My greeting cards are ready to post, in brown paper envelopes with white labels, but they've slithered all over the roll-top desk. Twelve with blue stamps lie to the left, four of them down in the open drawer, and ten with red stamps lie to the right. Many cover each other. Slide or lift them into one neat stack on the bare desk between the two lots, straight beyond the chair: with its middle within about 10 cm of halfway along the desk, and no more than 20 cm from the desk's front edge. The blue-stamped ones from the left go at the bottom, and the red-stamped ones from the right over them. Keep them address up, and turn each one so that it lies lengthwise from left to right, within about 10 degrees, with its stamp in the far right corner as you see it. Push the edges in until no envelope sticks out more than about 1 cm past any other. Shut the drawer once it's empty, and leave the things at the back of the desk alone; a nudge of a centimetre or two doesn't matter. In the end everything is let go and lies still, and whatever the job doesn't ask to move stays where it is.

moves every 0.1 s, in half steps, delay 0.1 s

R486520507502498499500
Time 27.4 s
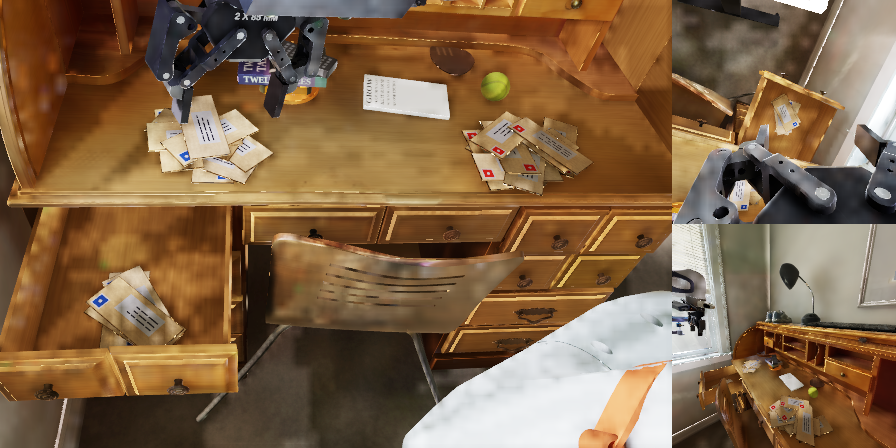C549 R486588356481597486415477452088e562506266

R473542513503494498500
R460558520503492498500
R461556521503494498500
R463550520504494499500
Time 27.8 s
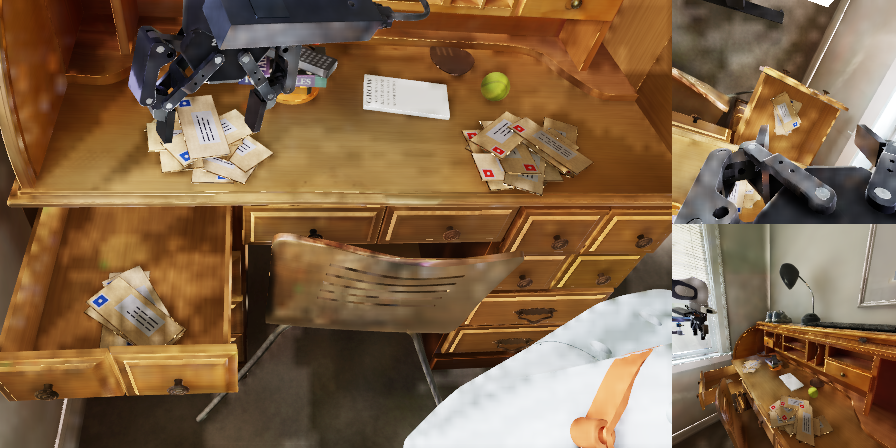C549 R480597359484598487417479448088e558504271

R462552519506492498500
R463554520505492497500
R466554521503492498500
R464552522503494498500
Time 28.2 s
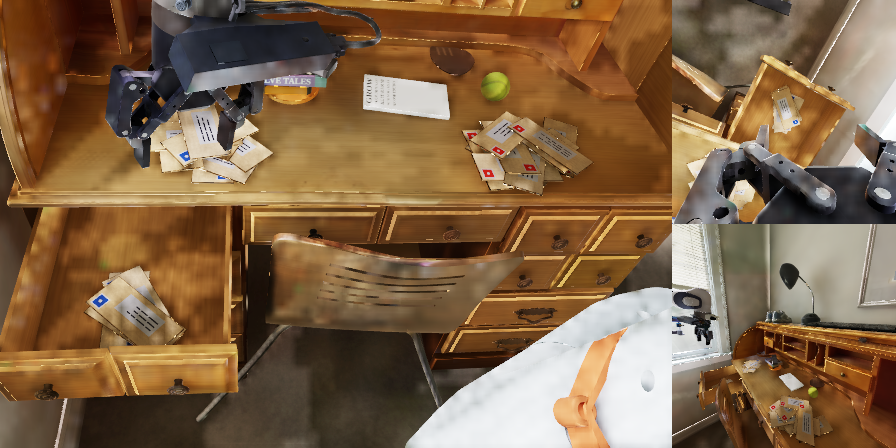C549 R473608362486598489420482443088e552503280

R463552520503494498500
R460552520505492497500
R461552521505492497500
R462552523505494497500
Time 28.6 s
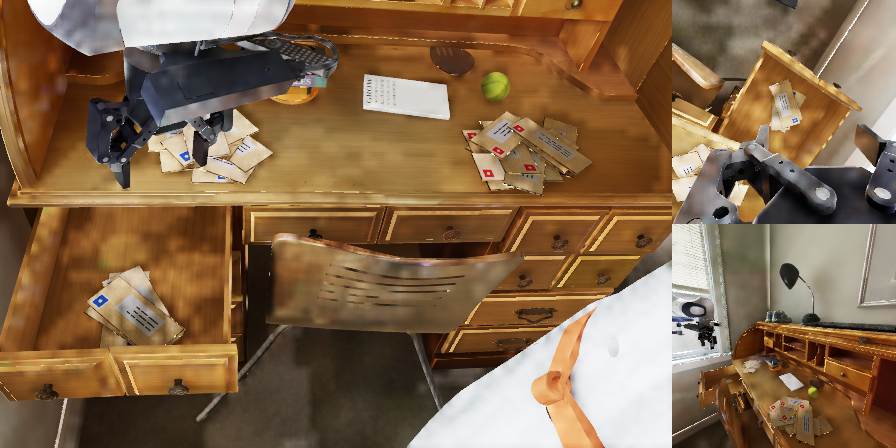C549 R465619366488599491423485438088e544503290

R463552520503494498500
R461552521503494498500
R463552520503494498500
R463554520505494497500
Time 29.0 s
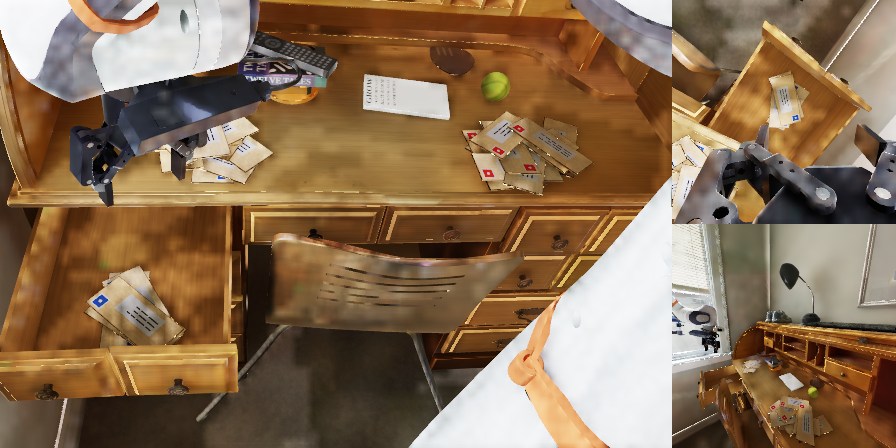C549 R458630370490599493426488434088e536505301

R463554520505492497500
R465554519505492497500
R466556521503494498500
R469558518503494498500
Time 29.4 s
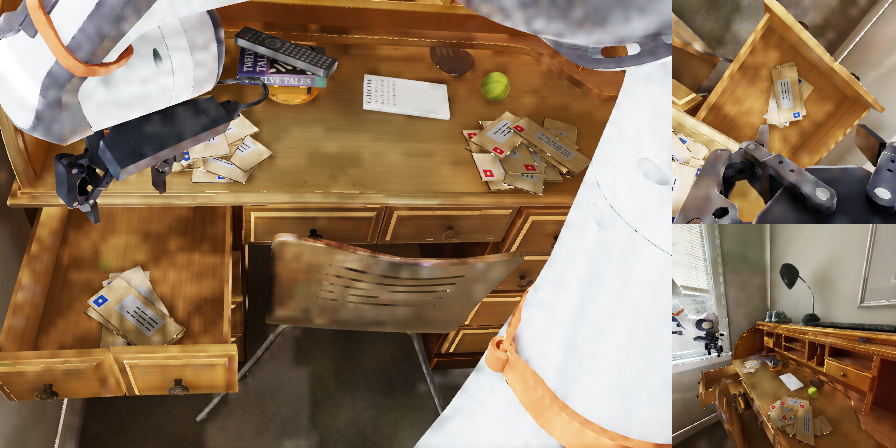C549 R451642373493600495429491430088e528509311

R471558517503494498500
R472560516505494497500
R472560516505492497500
R474562515505492497500
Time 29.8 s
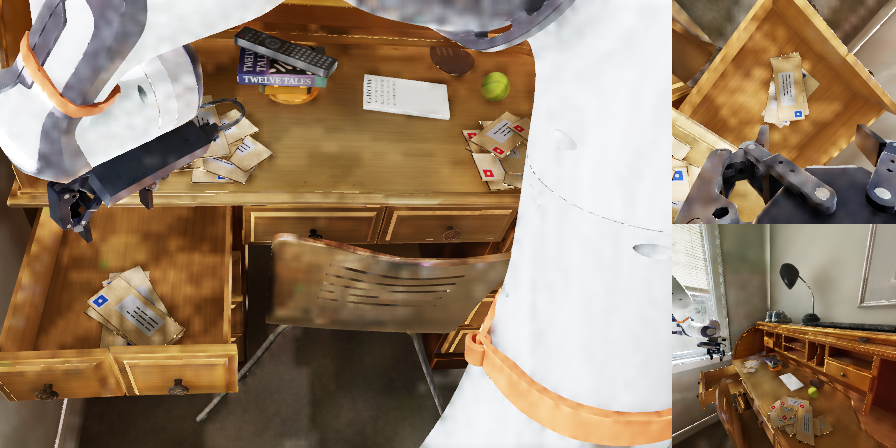C549 R445655376495600497433494426088e520516320

R478562517502494496500
R481562515502494496500
R482564512505494497500
R485564510505494497500
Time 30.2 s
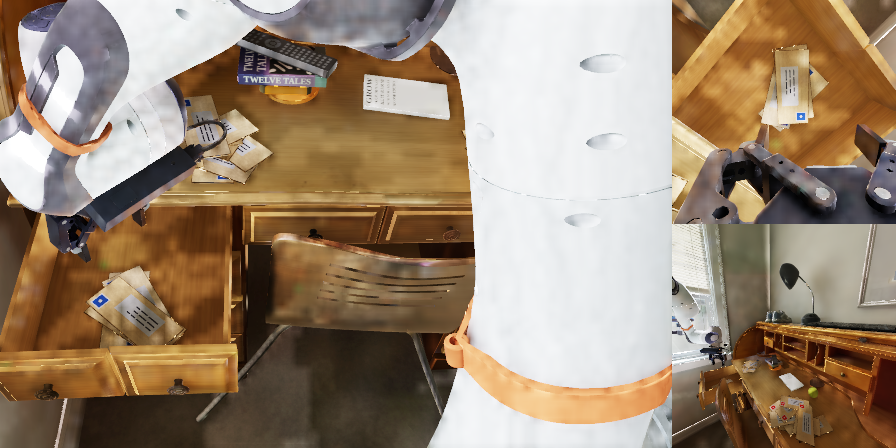C549 R441668378498600498437497422088e512524327

R488564508503494498500
R492536510
R494532509
R495530503
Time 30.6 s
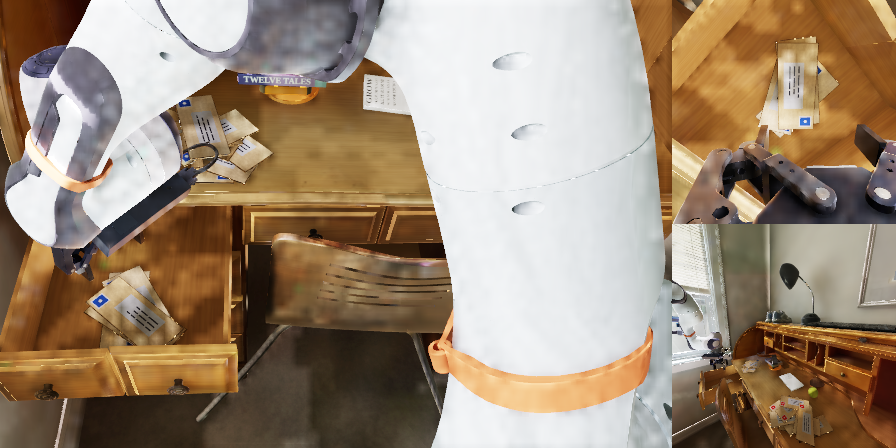C549 R439679379499600500439499420088e506531332

R495540503
R496530505
R496518505
R497514502
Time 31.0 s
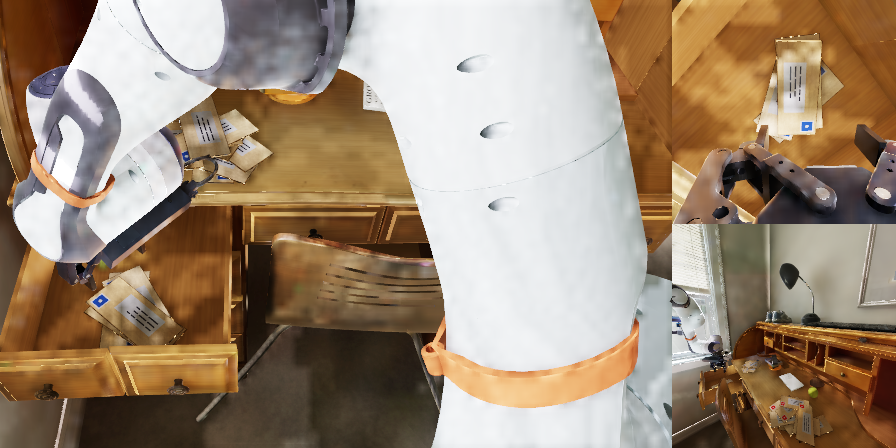C549 R439685380499600500440499420088e503536334

R499520503
R498518504
R498514504
R497514502
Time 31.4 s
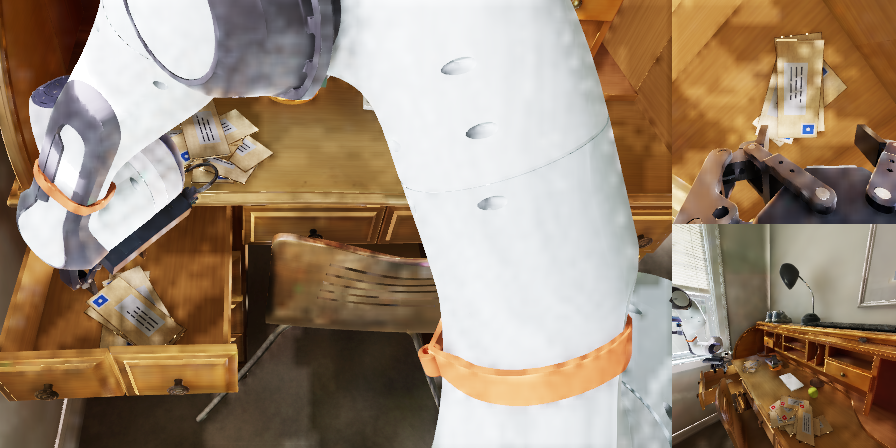C549 R439689379499600499440499420088e502538335

R498516504
R498510504
R498504504
hold
